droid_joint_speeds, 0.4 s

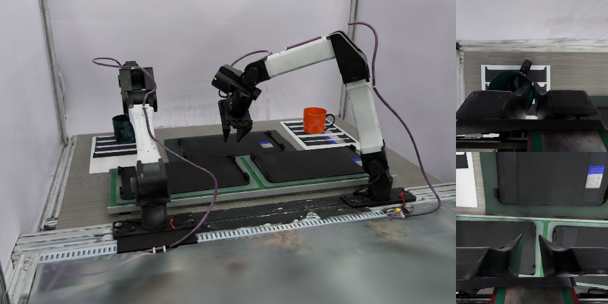R joints 58 108 87 -42 29 50, 286 40 114, 62 10 -78, 4 -100 -9, 37. L joints 2 148 136 -30 1 1, 654 322 75, 75 0 -66, 0 -100 0, 9. Camera -914 343 565, 90 -22 -38, -24 -97 0

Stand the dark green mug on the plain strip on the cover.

[0.00, 0.00, 0.00, 0.00, 0.00, 0.00, 0.57, 0.00, 0.00, 0.10, -0.11, 0.00, 0.00, 1.00]
